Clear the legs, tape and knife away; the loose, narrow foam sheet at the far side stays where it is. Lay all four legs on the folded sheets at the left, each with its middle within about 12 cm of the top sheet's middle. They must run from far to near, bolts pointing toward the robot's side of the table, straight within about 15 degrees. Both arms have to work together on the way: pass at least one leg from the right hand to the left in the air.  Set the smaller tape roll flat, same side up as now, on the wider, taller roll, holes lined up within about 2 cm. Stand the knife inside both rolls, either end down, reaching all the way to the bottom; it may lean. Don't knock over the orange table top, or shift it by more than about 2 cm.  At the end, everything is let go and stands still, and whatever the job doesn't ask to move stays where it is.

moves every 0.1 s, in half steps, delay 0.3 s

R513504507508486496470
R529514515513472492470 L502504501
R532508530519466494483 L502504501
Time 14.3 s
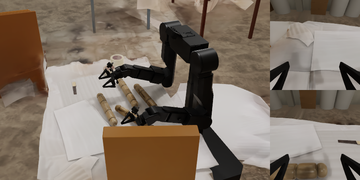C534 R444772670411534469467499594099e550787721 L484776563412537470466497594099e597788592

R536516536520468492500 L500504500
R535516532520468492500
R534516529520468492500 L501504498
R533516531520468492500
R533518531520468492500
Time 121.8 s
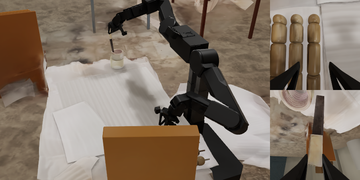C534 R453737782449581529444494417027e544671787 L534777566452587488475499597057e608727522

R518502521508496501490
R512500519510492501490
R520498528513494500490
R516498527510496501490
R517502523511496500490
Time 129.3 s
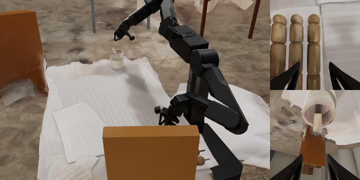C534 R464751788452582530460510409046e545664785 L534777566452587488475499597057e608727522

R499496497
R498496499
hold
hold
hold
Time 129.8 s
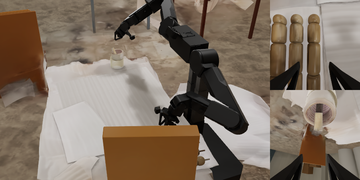C534 R465750788451582530460510409046e546663785 L534777566452587488475499597057e608727522

hold
hold
hold
hold
hold
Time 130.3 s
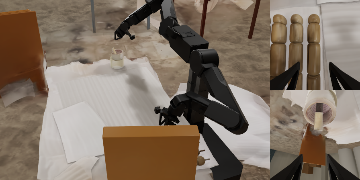C534 R465750788451582530460510409046e546663785 L534777566452587488475499597057e608727522

hold
hold
hold
hold
hold
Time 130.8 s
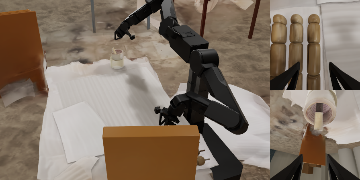C534 R465750788451582530460510409046e546663785 L534777566452587488475499597057e608727522

hold
hold
hold
hold
hold
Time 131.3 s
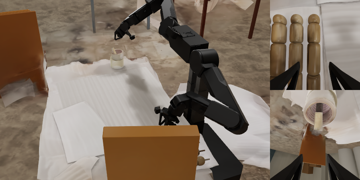C534 R465750788451582530460510409046e546663785 L534777566452587488475499597057e608727522

done
